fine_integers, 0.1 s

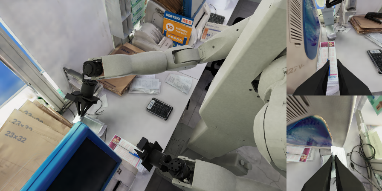R 582 307 199, -8 77 -63, 100 10 -1, 8. L 290 298 149, 84 -6 -54, -7 -100 -1, 21. Camera 189 415 843, 27 -44 -86, -86 -51 -1
58192,30661,19893,-15972,-17592,-7503,831,29050,29826,14894,27312,-1096,14921,2101

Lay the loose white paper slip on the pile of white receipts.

56041,30126,17421,-16048,-17546,-7511,0,29045,29803,14868,27312,-1098,14916,2266
